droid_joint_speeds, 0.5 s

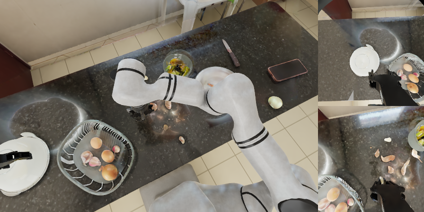R joints 105 89 -125 -48 -93 -103 248, 381 -13 50, 9 -2 -100, -16 -99 0, 15. L joints -76 -41 127 42 83 111 -178, 376 403 143, 8 4 -100, -3 -100 -4, 61. Camera 180 11 645, 32 -15 -93, -43 -90 0

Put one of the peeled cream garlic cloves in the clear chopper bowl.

[-0.42, -0.58, 0.05, -0.12, -0.05, 0.02, -0.60, 1.00, 0.00, 0.00, 0.00, 0.00, 0.00, 0.00, 0.00, 0.00]
